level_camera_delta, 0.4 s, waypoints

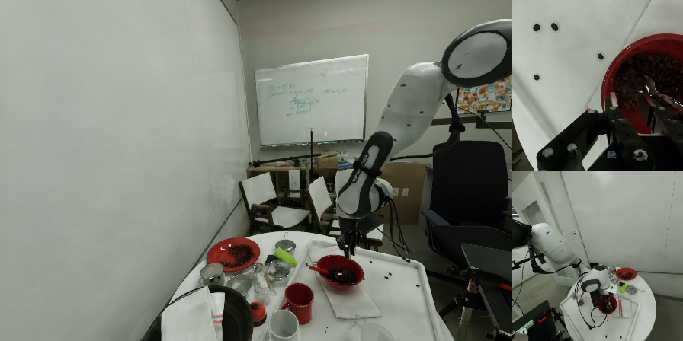R 320 521 684, 3 100 -1, -85 2 -52, 25. Camera 632, -2 24 97, 100 8 0

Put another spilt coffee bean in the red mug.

R622561572501512503499
